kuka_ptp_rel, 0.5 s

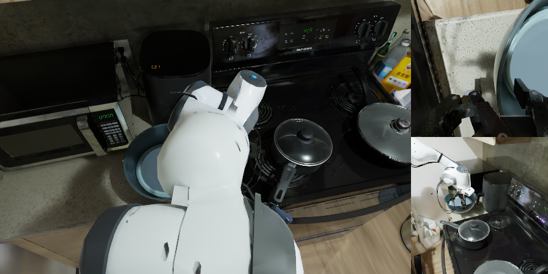R joints -1 23 -21 -110 29 124 -28, 581 -160 134, 3 26 -97, 16 95 26, 47. Camera 139 -34 887, 56 -13 -82, -23 -97 0

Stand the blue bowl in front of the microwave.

PTP_REL {A1 0.07, A2 1.09, A3 0.64, A4 -0.77, A5 1.01, A6 2.04, A7 -0.58}
GRIP(41.8)
